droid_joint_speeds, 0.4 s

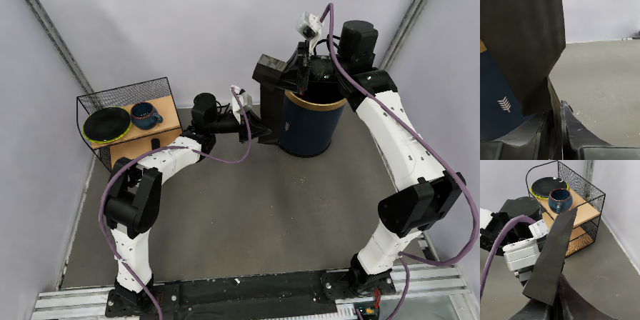R joints 12 100 111 -21 -63 -8, 409 -70 429, 25 97 -8, 97 -25 -4, 3. L joints -29 115 84 34 63 1, 398 -76 260, -2 -100 3, -100 2 -6, 10. Camera -98 39 858, 55 -4 -84, -7 -100 0

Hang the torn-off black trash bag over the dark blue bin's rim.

[0.01, 0.00, 0.00, 0.00, 0.01, 0.00, 1.00, 0.00, 0.00, 0.01, -0.01, 0.00, -0.01, 0.89]
